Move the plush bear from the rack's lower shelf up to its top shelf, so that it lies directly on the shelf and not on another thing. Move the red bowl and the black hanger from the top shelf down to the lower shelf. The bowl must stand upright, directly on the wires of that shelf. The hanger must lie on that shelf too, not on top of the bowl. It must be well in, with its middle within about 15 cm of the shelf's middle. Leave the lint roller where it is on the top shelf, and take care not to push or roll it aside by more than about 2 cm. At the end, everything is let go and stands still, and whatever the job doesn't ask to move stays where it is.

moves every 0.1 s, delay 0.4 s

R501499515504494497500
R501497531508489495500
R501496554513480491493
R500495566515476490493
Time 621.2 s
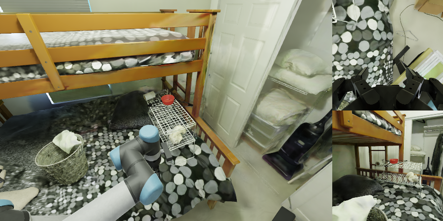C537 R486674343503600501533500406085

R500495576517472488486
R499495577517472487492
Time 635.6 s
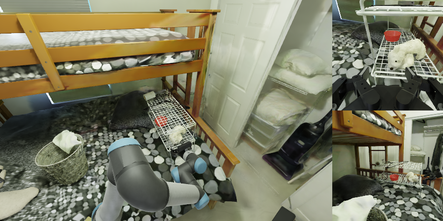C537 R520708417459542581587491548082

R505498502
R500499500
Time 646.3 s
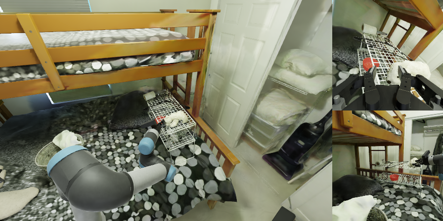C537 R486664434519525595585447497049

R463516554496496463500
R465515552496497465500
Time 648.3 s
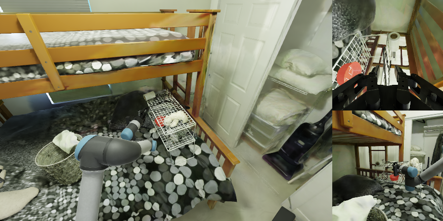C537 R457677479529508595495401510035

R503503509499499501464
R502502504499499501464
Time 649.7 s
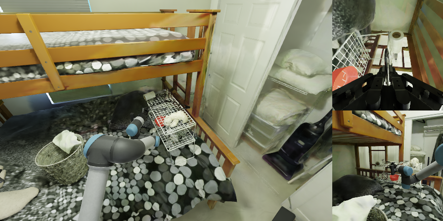C537 R460679490528509596496401511007

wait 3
R497486499503500499493
R494471497506500498493
R487460495509500497493
R482458493510499497493
R486471495507499498494
R493484497504499499494
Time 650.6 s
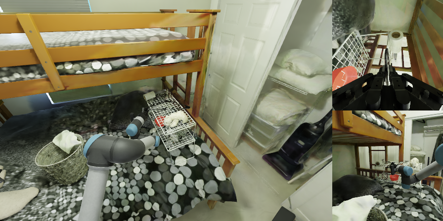C537 R460676489528506596495400508007

R498494499
R498494499
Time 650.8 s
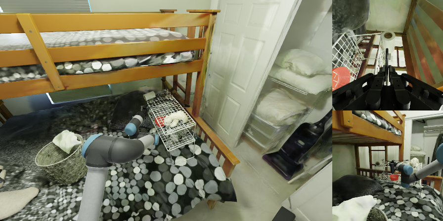C537 R458671489528502596494400504006

R499495499
R499495499
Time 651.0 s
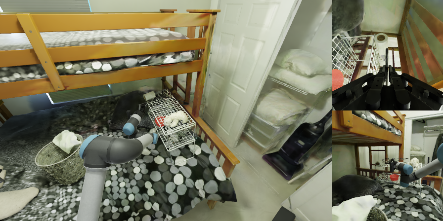C537 R456667488527498596493400500006

R499496500
R499498500
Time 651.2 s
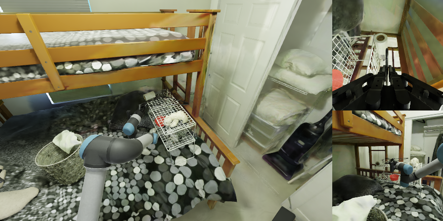C537 R456666488527498596493400500006

hold
hold
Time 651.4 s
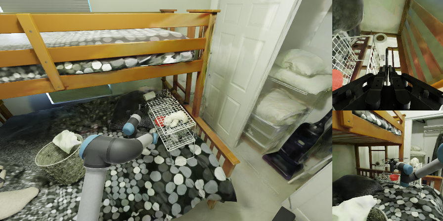C537 R456666488527497596492400499006

hold
hold
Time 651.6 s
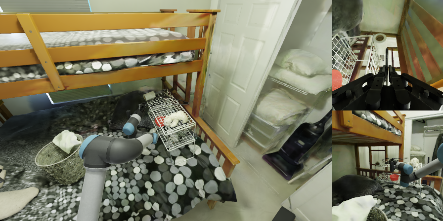C537 R455665488527497596492400499006

R489501489499500499494
R479503478497500497494
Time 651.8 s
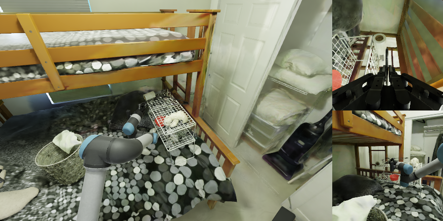C537 R455665488527497596492400499006

R463505462496499494494
R456506454496498493494
R449507447496499492494
R449508446496500492494
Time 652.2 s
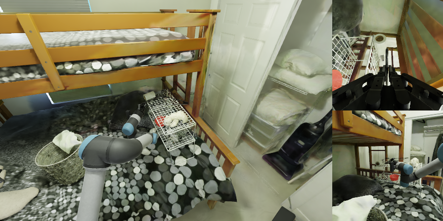C537 R452666484527498596491400500006

R448509446497502492494
R448510446498503492494
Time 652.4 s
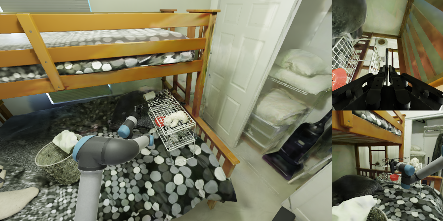C537 R444667476526499597486401503006

R448513447500505493494
R449516448501507495494
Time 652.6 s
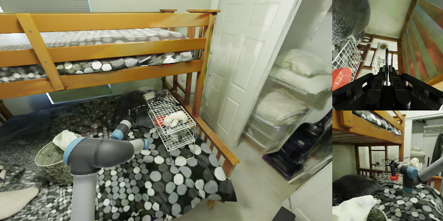C537 R437668469525500597483402504006

R452523452505510504494
R455529456507512512494
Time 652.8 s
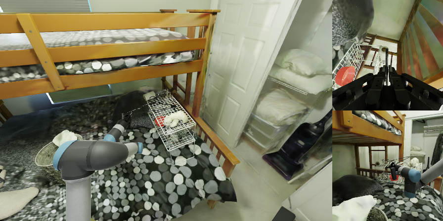C537 R426670457527500596477403507006

R467531469509510517494
R476529478509508517494
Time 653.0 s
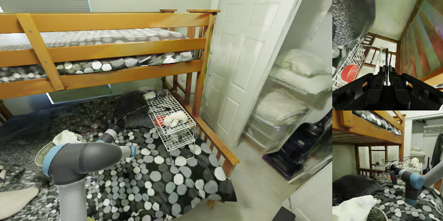C537 R416672447531498595473404507006

R490526491508503515494
R497524497507500513494
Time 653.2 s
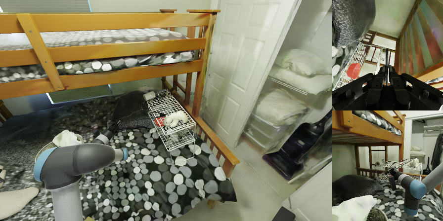C537 R408676439538496593480402504006

R512525508506493510494
R523527514505489508494
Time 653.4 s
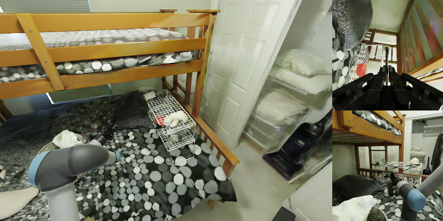C537 R404679435542495591488401500006

R545528522502487503494
R558527525499488499494
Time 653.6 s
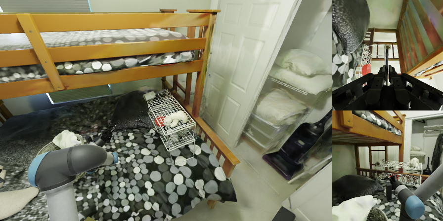C537 R402684433544494590499400494006

R570522527498492495494
R572518526498494493494
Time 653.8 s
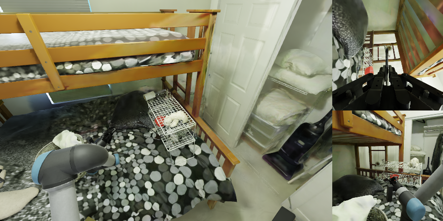C537 R405688435538493592505401490006

R573513526499497492494
R574512525499498493494
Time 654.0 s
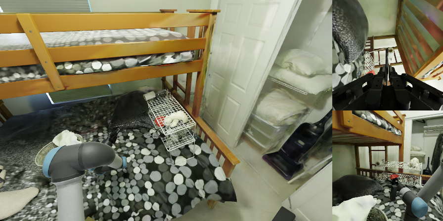C537 R415691439531492595506401490006

R573511525499499494494
R573511525497499495494
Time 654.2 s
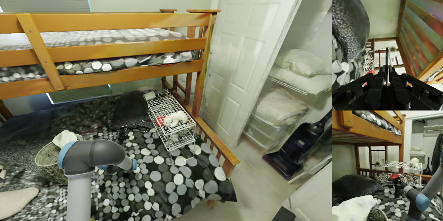C537 R427694444526491596503401490006

R572516525495499497494
R571521525493499498494
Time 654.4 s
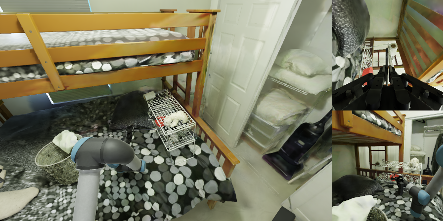C537 R437695448524490597499400490006

R558532520490499500494
R547539516489499501494
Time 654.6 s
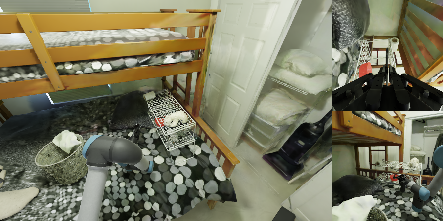C537 R452696453523490597494401491006

R527544509489500502494
R517544505490501502494
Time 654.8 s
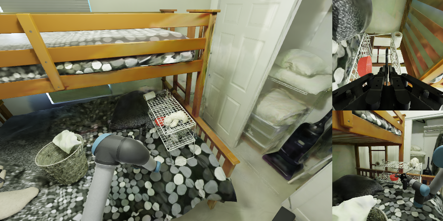C537 R462697457522492597493400493006

R506536501492501502494
R504528500494501501494
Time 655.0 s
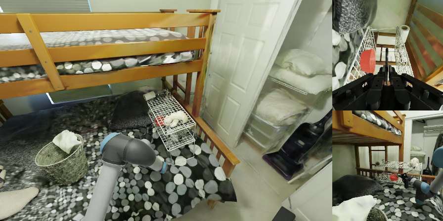C537 R472702460521498598493400499006

R503520499496500501529
R502518499496501501528
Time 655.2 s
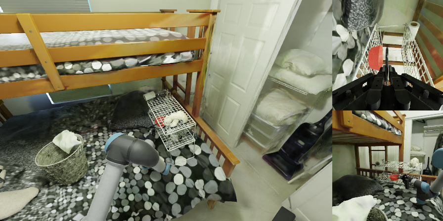C537 R476711462521505598494400507006

R502521499493501502528
R502525500491501502516
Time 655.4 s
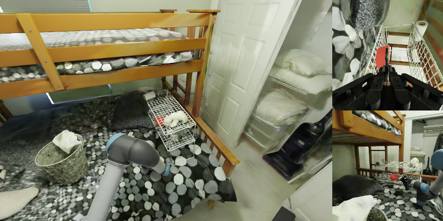C537 R477714462521508597495401510007

R502527499490500503500
R501524499492500502500
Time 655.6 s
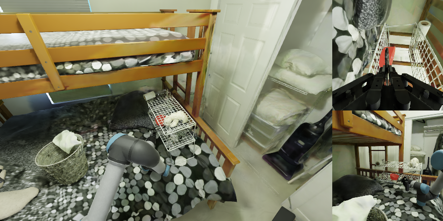C537 R477716462521510597495401511013

R501516499495501502500
R501509500
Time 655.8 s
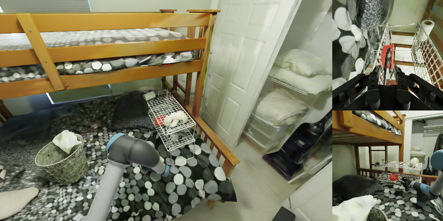C537 R477719462522513597496401515033

R501505499
R501504499
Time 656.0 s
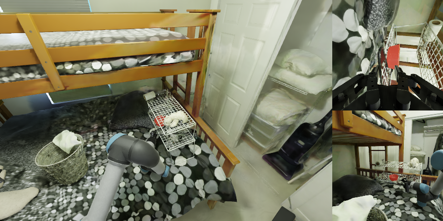C537 R477723462522519596497402520035

R501504499
R501504500
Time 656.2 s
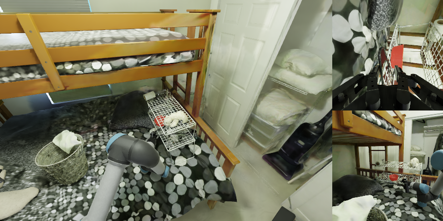C537 R477725462522522595498403523035

R501503500
R501503500
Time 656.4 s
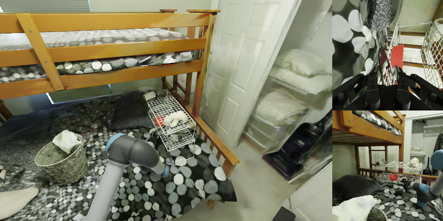C537 R477725462522522595498403523035

R501502500
R501502500
hold
R497498484
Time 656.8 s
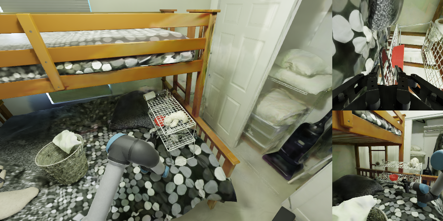C537 R477725462522522595498403523035

R493496468
R488489449
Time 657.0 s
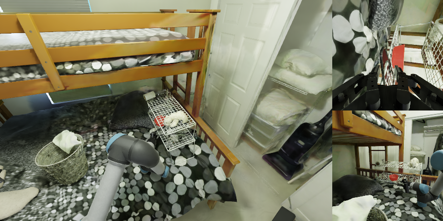C537 R477726462522522595498403523035

R487483443
R488480447
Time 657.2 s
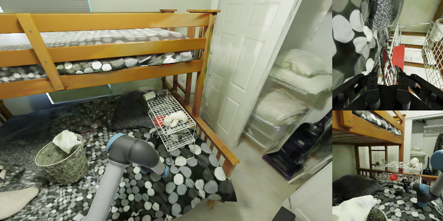C537 R477726462522522595498403523035

R490483456
R495488477
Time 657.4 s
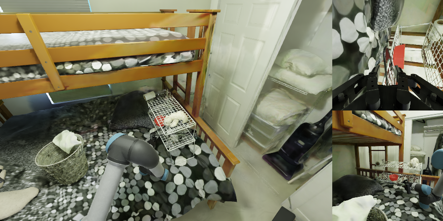C537 R476726455522523595499403524035

R498492490
R500495500
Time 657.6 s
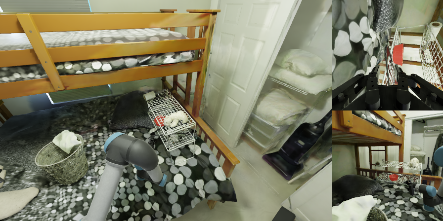C537 R473723442522523595499403524035

R500496500
R500496500
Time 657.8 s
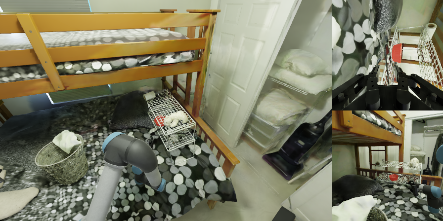C537 R472721437522523595499403524035

R500497500
R500498500
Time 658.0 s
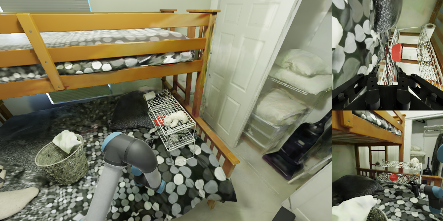C537 R471721436522523595499403524035

hold
hold
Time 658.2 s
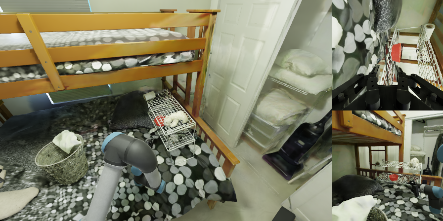C537 R471720436522523595499403524035

hold
hold
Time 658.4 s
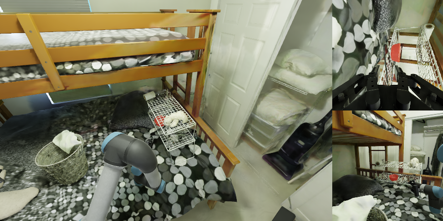C537 R471720436522522595498403523035

hold
hold
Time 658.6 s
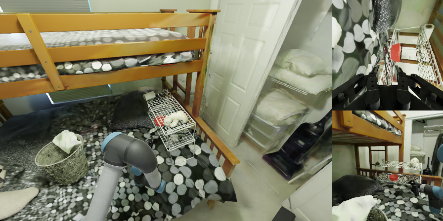C537 R471720436522522595498403523035

hold
hold
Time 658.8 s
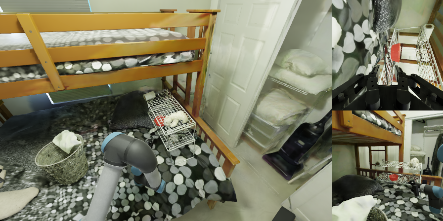C537 R471720436522522595498403523035

hold
hold
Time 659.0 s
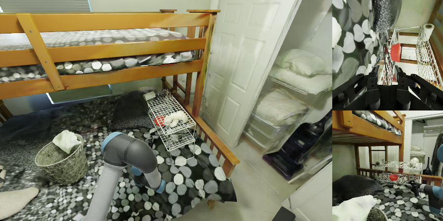C537 R471720436522522595498403523035

hold
hold
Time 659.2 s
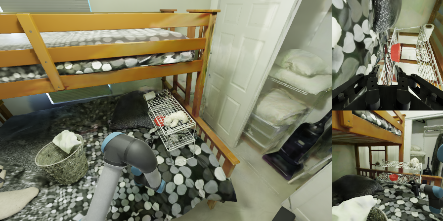C537 R471720436522522595498403523035

hold
hold
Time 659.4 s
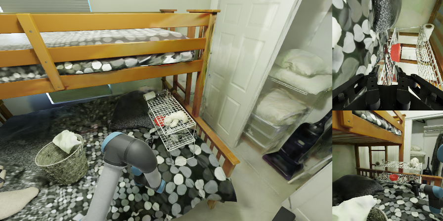C537 R471720436522522595498403523035

done
